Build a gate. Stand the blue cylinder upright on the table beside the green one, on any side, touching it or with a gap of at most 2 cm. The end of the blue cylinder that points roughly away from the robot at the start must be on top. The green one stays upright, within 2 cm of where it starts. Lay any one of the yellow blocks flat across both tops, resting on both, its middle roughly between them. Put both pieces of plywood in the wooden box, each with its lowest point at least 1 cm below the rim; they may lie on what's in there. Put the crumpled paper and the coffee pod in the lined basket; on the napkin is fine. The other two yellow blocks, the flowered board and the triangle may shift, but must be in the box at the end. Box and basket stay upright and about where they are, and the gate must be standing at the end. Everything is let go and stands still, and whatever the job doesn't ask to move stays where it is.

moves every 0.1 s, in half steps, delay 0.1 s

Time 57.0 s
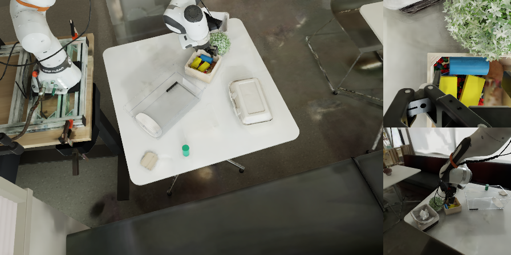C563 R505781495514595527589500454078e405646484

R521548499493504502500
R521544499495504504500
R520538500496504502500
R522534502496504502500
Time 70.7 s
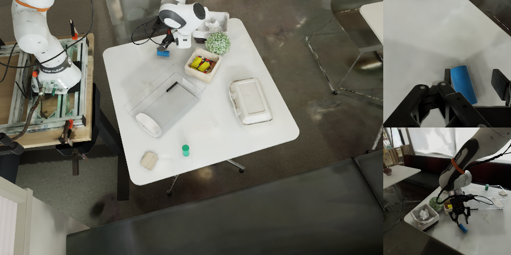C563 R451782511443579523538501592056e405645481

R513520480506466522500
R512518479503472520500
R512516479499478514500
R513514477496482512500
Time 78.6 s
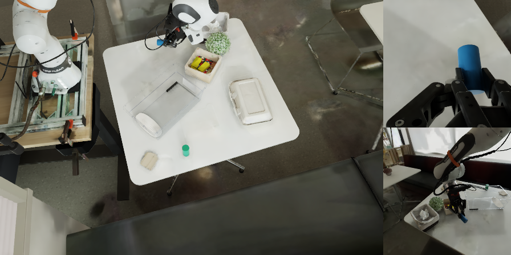C563 R458767503441578518516489598029e403642475

R482404360511488463490
R482428347510486457490
R486442342510484455490
R484456341508482453490
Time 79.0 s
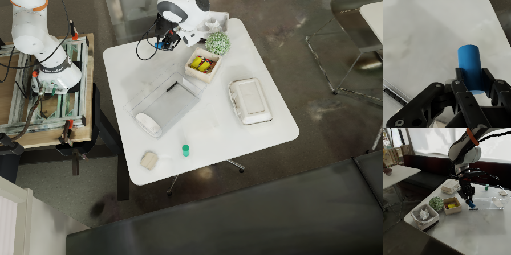C563 R458754482456587523508478597029e388628466

R482462340508482453490
R481470339507482455490
R482476337506482456490
R482482337505482461490
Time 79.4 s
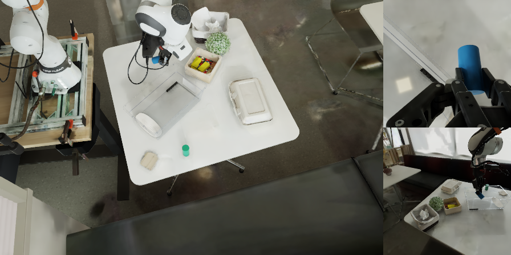C563 R456749460472592526498472596029e376621460

R484486338505484461490
R486492342505484464490
R489496345505486464490
R493498348504488465490
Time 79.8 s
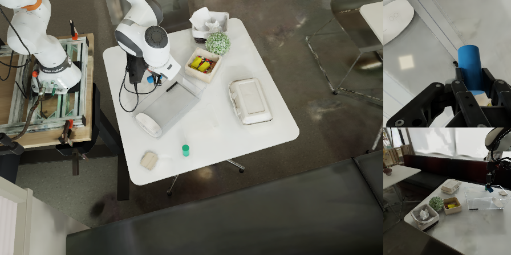C563 R452748432489595529485469594029e368618453

R497502346503488464490
R501506344501486463490
R506510342501486460490
R511520342501484460490
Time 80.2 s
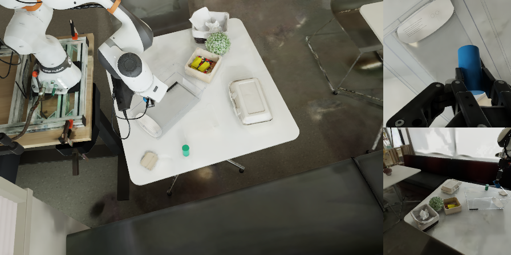C563 R449748410506594533474470592029e367619449

R516526338499484459490
R526534343499482456490
R533542349497482455490
R540548364497482458490
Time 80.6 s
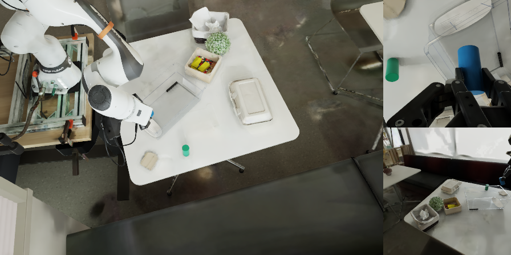C563 R448750389527590535463476590029e371622442

R545552380499482462490
R557562390501482463490
R569574391500482464490
R586598405498482463490
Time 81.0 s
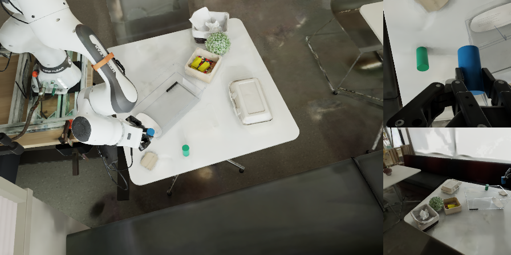C563 R451757374542583536454486588029e379629433

R600620420499482462490
R599624453500482464490
R597620476502484468490
R582594492500488477490
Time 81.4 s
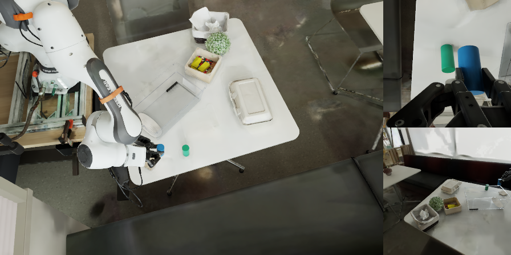C563 R461772366554575538448495585029e388641422

R570568498501490483490
R557546498500492487490
R550534498499494492490
R544532496499496494490
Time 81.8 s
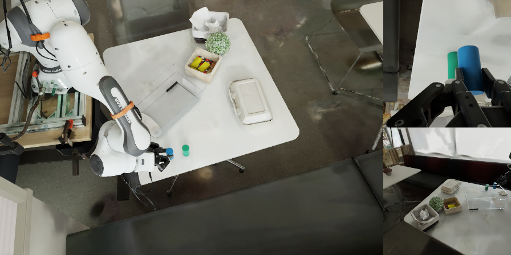C563 R468781368557572539445498584029e393649417

R540536498
R538536497
R535538497
R532534494
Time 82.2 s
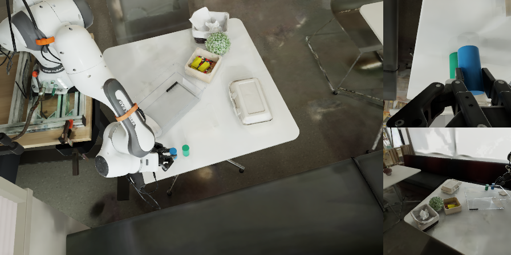C563 R470784369558571540445497583029e395651416

R529530492
R525524494
R524520496
R522516494
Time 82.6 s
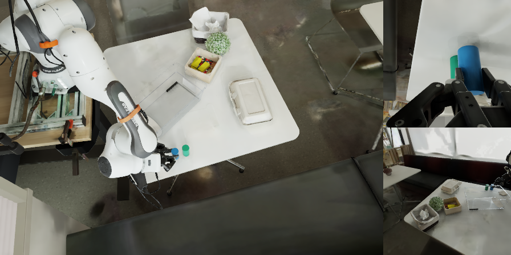C563 R472785370558571541445497583029e396653416

R521516493
R519514492
R519514492
R519514492
R516514492
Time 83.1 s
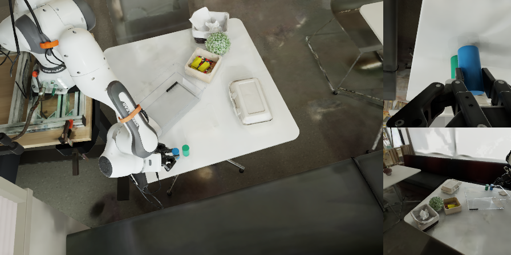C563 R473786370558571540444498583029e396654416

R512512494
R506508495
R502504497
hold
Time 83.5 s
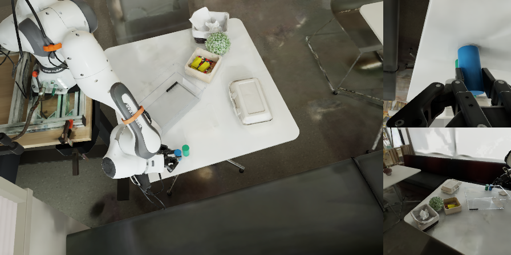C563 R474788369558571540444499583029e397655415

R498496499
R497496500
R496496502
R498496503
R498496503
R499496504
R499496504
R498496503
R498496503
R498496503
R498496503500500500529
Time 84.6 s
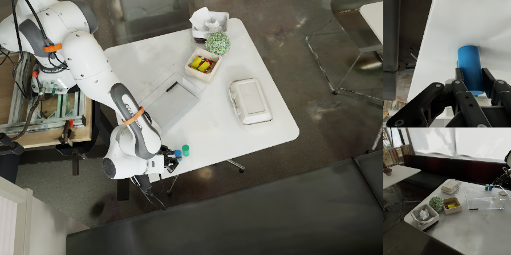C563 R475788369558571540444499583029e397656415

R498496503500500500529
R498496503500500500529
R498496503500500500520
R498498503500500500511
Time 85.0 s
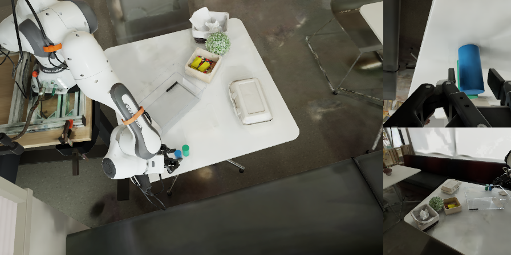C563 R475787368558571540444499583056e397655415

R498500503
hold
hold
hold
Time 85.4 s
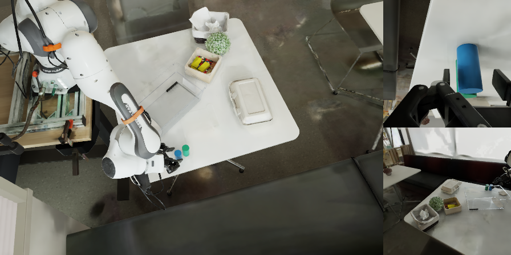C563 R474787369558571540444499583058e396655415

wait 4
R486484492
R474468485
R458448475
R446436471
R433414479498494506500
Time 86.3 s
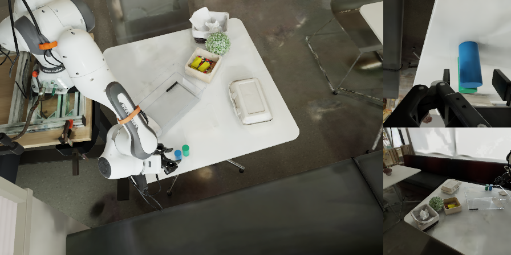C563 R471783365559571538446501584058e394651416

R423398488497492510500
R433390524495490514500
R449388556496492515500
R474408589495492516494
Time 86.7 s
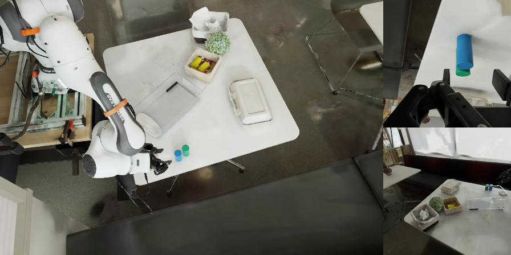C563 R463769363557574536443504582058e388642420

R492432605493494519494
R502452605490494523500
R509468603490496523489
R511476597490496520489
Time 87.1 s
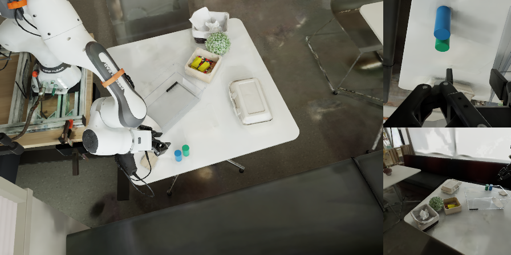C563 R465759378550579535439504579049e383632431

R515480592491498518492
R507486566493500515500
R513488565495500514500
R516488568495500514500
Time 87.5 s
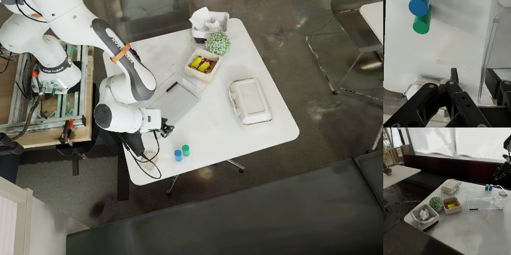C563 R468757390546583533437504577040e381627438

R523488578493500512500
R521490567493500512500
R525490570493500512500
R526490571493500512500
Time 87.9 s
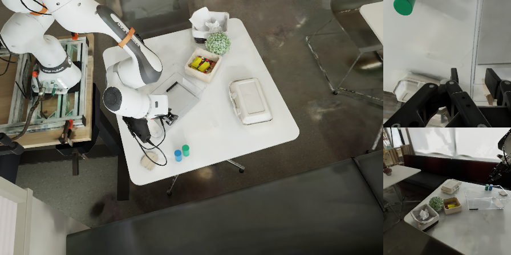C563 R472756402542585531435504576040e379625443

R530492576493500512500
R527492564494502511500
R527494566494502511500
R530494569494502511500
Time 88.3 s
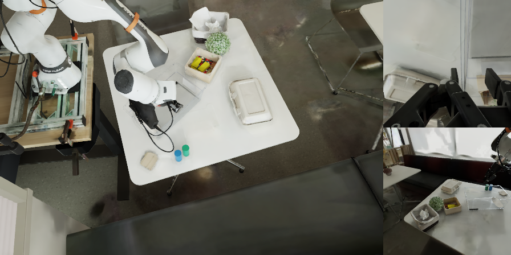C563 R476755413539587530434504575040e379624447

R532494576494500511500
R529494563495500509500
R531496567495500509500
R533496568494502511500
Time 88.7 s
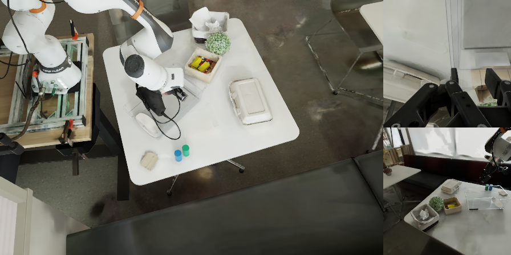C563 R481754424536589529432503574040e380623451

R535498575491502511500
R532498563493502509500
R534498567493502509500
R536502568493502509500
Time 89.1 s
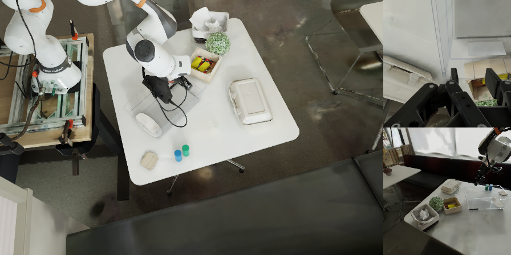C563 R485754436532591527431503573040e380623454

R541504575493502509500
R541504562494502508500
R547508564493500509500
R551514565493500509500
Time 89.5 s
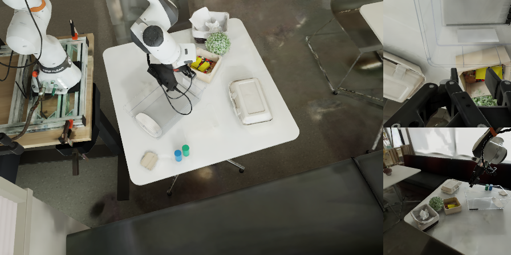C563 R488754448529592525430503571040e381623458

R559518571491500511500
R555520560493502509500
R556528561490502510500
R558532562490502510500
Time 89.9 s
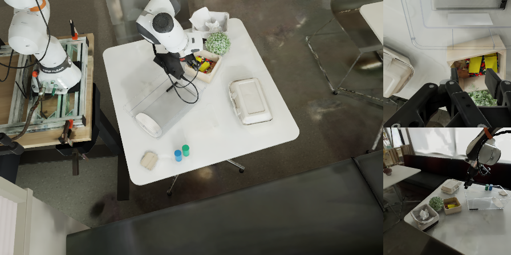C563 R492754459525594524428502570040e384625461

R563536569489502511500
R558534555490502510500
R560540556491502508500
R561548555493502509500
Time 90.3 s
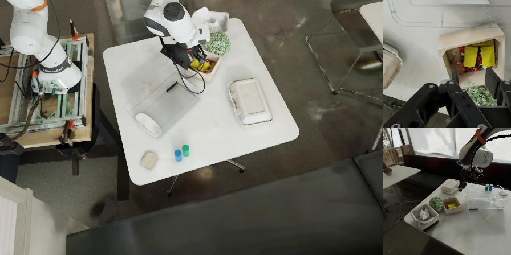C563 R497757470522595521427501568040e389628465

R564554562493502509500
R556548551493502509500
R551556555493502509500
R546556551493502509500
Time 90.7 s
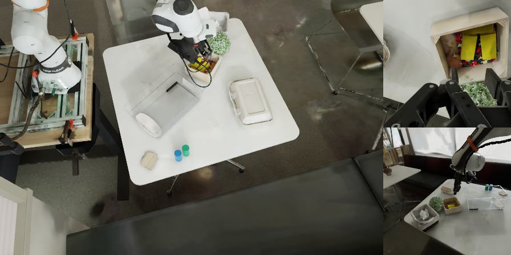C563 R502763479519596520426501567040e395633469

R542556550492502507500
R540552546492502507500
R537550534492502507500
R536546523494504505500
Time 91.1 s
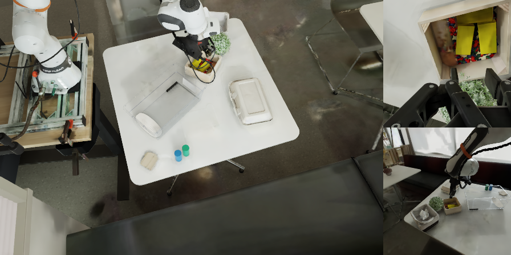C563 R504768486517597519425500567040e399637472

R535542514494504505500
R532538507494504505500
R529530505494504505500
R526528505494504505500
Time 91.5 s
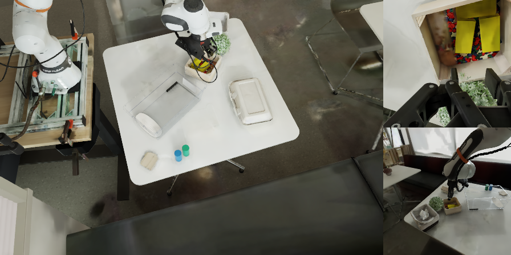C563 R507772488516597518425500566040e402640474

R524528506494504505500
R522528504494502505500
R520528503494502505500
R520528503494502505500
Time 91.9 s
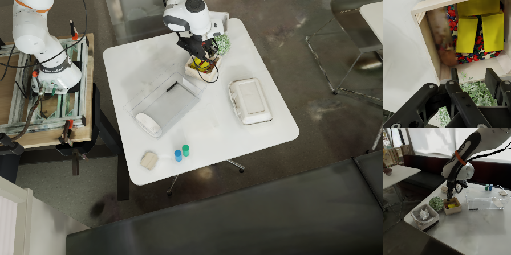C563 R508774489516597518425500566040e404642474

R519524502495504504500
R517520501495504504500
R516516499495504504500
R516514499495504504500
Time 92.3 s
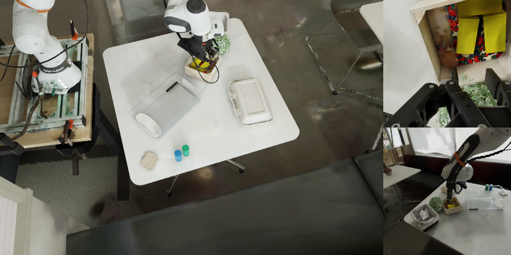C563 R508775490515597518425500566040e405643475

R516514499495504504500
R516514499495504504500
R513514500496504505500
R508512499
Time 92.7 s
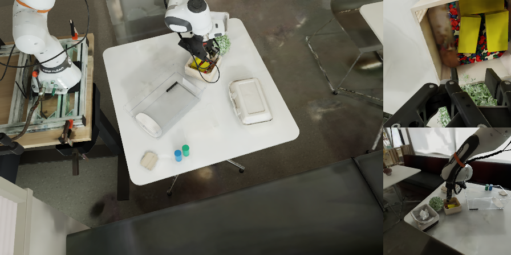C563 R509776490515598516426501567040e405644475

R504506498
hold
hold
R497496500
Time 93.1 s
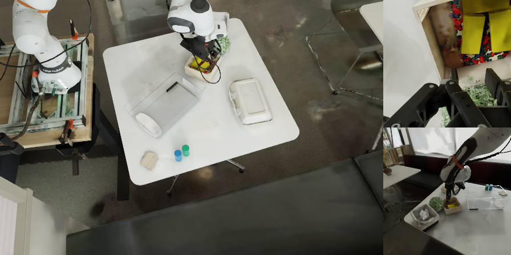C563 R510778490514598515426500568040e407646476

R496496499
R496498499
R496498499
R496498499
R496498499
R496498499
R496498499
R499514502
R500532503
R502546501
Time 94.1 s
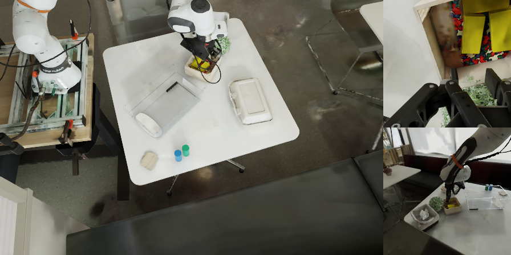C563 R510778490513598515426500568040e407646476

R503556502
R508554503
R515548507502498494500
R518542509503500492500
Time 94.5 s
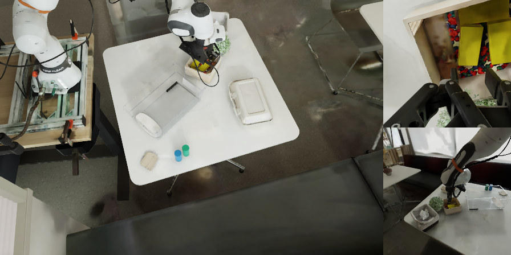C563 R507785489511598514426498568040e409649477

R519538507503500492500
R521528506503500492500
R521524506503500492500
R521524506503500492500
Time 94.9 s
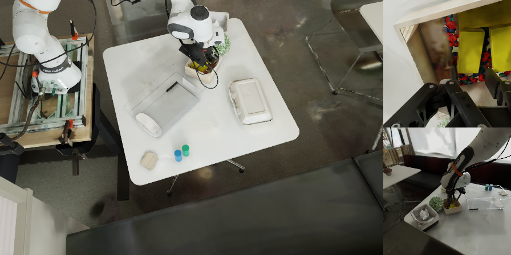C563 R507788490511598514426499568040e410651477

R521522506503500492500
R521522506503500492500
R521522506503500492500
R517518508503500492500
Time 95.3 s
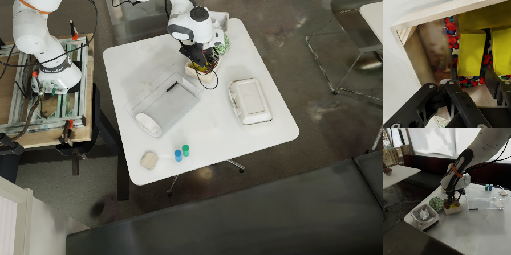C563 R507790490511598513426499568040e411652477

R511514509505500494500
R512510507505500494500
R514508505505500494500
R514508505503500492500
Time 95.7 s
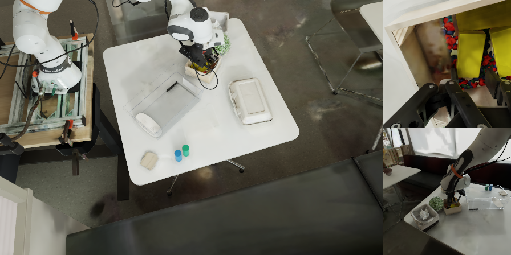C563 R507791490511598514426499567040e411652477

R514508505503500492500
R514508505503500492500
R512508504505500494500
R510508503504500495500
R507508501
R506504499
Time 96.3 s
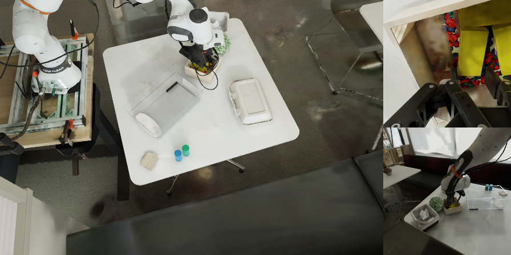C563 R508792490513598515426500568040e412653477

R504500501
R503498502
R503498502
hold
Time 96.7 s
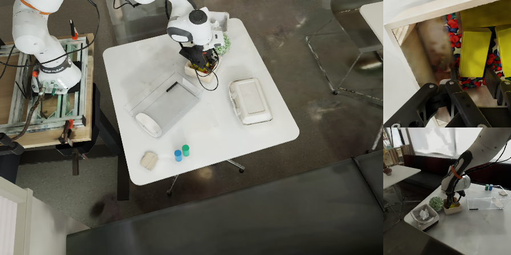C563 R508792491514598515426500567040e412653476

hold
R500500500500500500460
R498500499500500500460
R498500499500500500462
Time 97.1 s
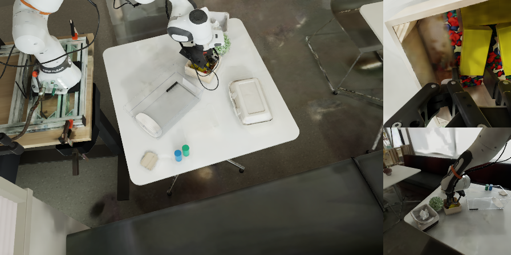C563 R509792491514598515426500567028e412653476

R498502499500500500472
R498502499500500500472
R498502499500500500472
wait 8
R494478501
R489456501
R488430503
R483406502
R469380491
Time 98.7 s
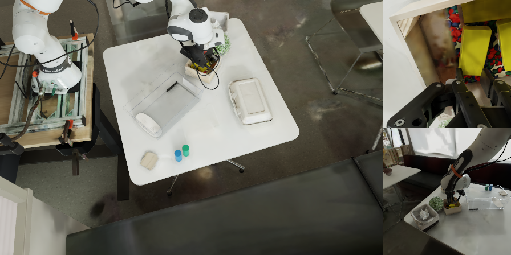C563 R510788491516597516426501568028e410650476

R453364479499502504490
R441362462497504508490
R434366451497504508490
R432394435497504508490
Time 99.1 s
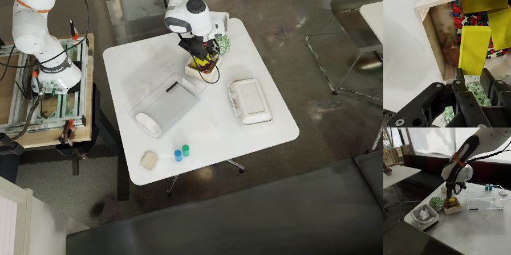C563 R509771487517597517426501568028e403641473

R433418423497504508490
R436438413497504508490
R445458430497502508490
R451466426497500508490
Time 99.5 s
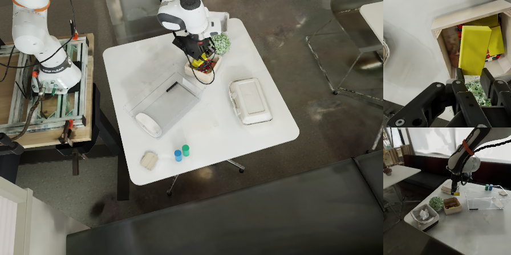C563 R504762476518597516429501570028e396634469

R453472423497500508490
R454472412497502508490
R458474427498500506490
R459474425498500506490
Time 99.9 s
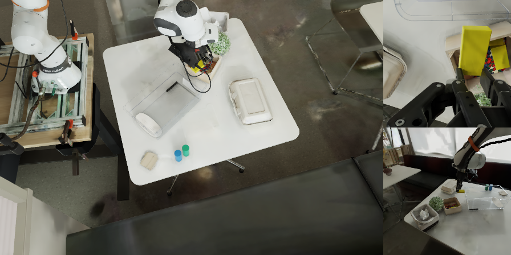C563 R501761466517597515430502571028e394632466

R459476423499500507490
R459478415499502507490
R463478431501502506490
R464480429
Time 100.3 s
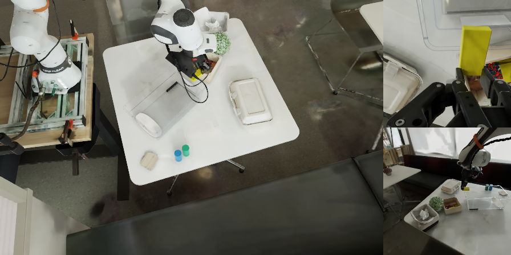C563 R499760452517598514431502572028e393631462

R462480428502502504490
R460482421
R465482437
R465482437504502505490
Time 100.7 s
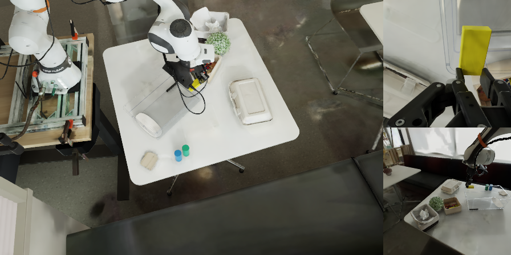C563 R496761439517598513432503573028e393631458

R467484434504502505490
R466484426505504504490
R472484441505502504490
R473486436505502504490
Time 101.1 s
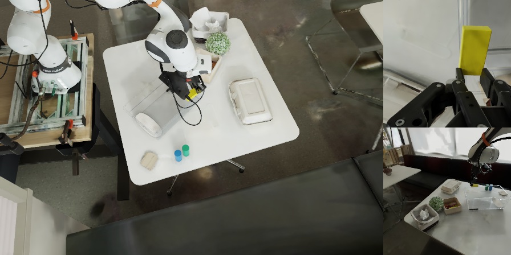C563 R493761428517598512433503574028e392631455

R476488433
R479488423505502504490
R484488439
R486492433505504504490
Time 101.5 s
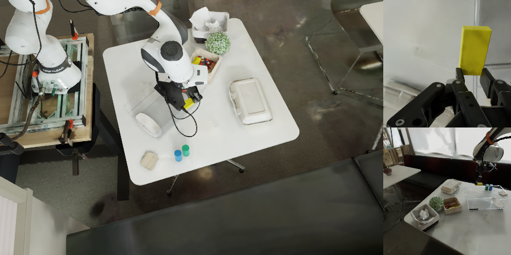C563 R490761417517598512434502575028e392631451

R488496430
R488498420
R492498435
R493498431503502502490
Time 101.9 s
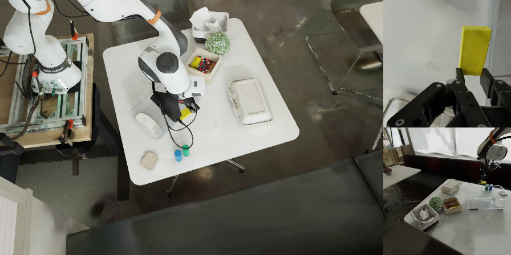C563 R487762405517598512435502576028e392632447

R492498428
R490500419503504502490
R493498434505502504490
R493504431505504504490
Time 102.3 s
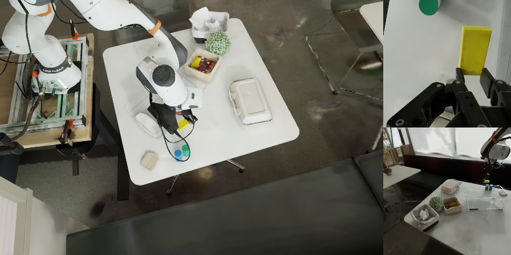C563 R485763394518598511436503577028e394634443

R495508428505504504490
R494512420505504504490
R496528424505502504490
R500536432
